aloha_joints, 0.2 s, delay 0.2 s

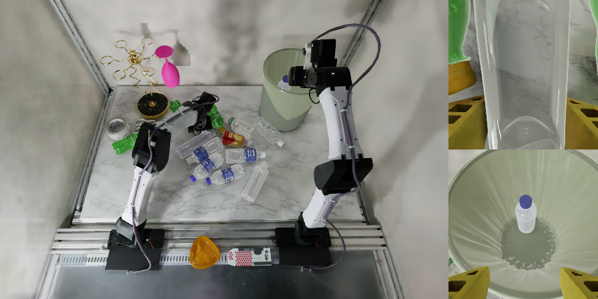R joints 4 104 121 -61 3 3, 478 -290 348, 73 -2 -68, -3 -100 -1, 52. L joints -27 136 110 -45 -14 -37, 490 93 27, 38 7 -92, 20 -98 1, 52. Camera -166 -6 965, 50 -1 -87, -1 -100 1
[-0.473, 2.381, 1.921, -0.792, -0.250, -0.642, 0.56, 0.078, 1.807, 2.119, -1.059, 0.058, 0.050, 0.55]

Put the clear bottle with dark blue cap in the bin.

[-0.474, 2.380, 1.929, -0.801, -0.251, -0.640, 0.35, 0.120, 1.799, 2.185, -1.206, -0.046, 0.078, 0.66]
